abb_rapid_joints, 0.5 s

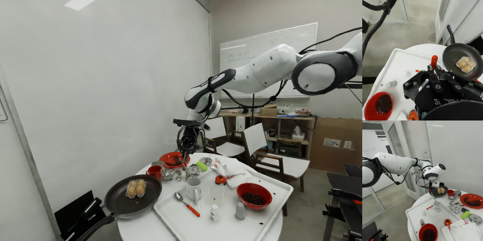R joints -3 60 -10 -61 50 108 62, 764 18 277, 3 61 -79, 100 -5 0, 15. Camera 402 563 636, 53 -81 -25, -84 -53 -7
MoveAbsJ [-3.3,60.1,-10.4,-61.2,49.7,108.0,62.3], vmax, fine, tool0;
g_MoveTo 14.8;

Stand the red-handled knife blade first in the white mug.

MoveAbsJ [-5.9,70.8,-9.4,-53.5,50.1,109.8,59.5], vmax, fine, tool0;
g_MoveTo 0.0;
